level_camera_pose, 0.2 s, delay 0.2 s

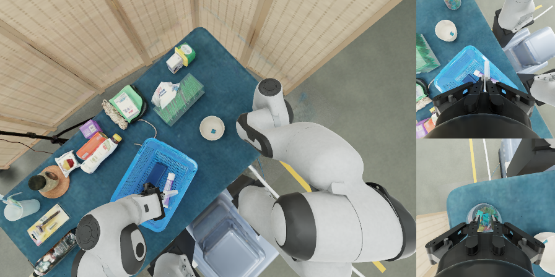R 243 933 184, 16 98 -12, -81 6 -58, 29. L -176 776 -136, 26 96 7, 25 0 -97, 3. Camera 1016, 0 99 10, 100 0 0
R561733296516598488419506442029 L456694216526596507525500403003

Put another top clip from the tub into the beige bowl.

R560740297513598489418504442029 L456694216526596507524500403000
